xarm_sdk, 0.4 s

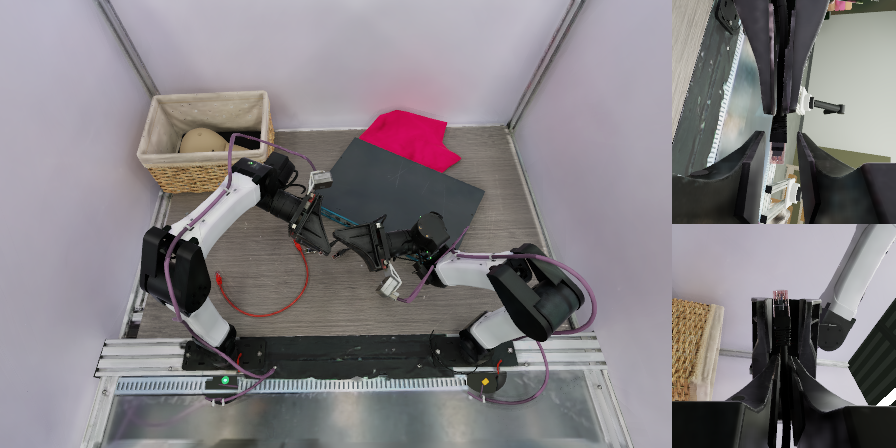R 198 13 244, -21 97 9, -29 -15 95, 4. L 178 42 244, -39 -88 -27, -27 -17 95, 24. Camera -174 6 951, 50 2 -87, -1 -100 -3
right.set_servo_cartesian([197.7, 12.8, 244.4, 84.6, 18.2, -169.6])
right.set_gripper_position(40)
left.set_servo_cartesian([178.2, 41.6, 244.2, 105.8, -9.9, -27.0])
left.set_gripper_position(238)

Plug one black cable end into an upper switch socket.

right.set_servo_cartesian([195.2, 11.3, 239.3, 85.2, 14.3, -170.3])
right.set_gripper_position(0)
left.set_servo_cartesian([177.6, 72.2, 246.8, 106.4, -10.0, -26.5])
left.set_gripper_position(249)
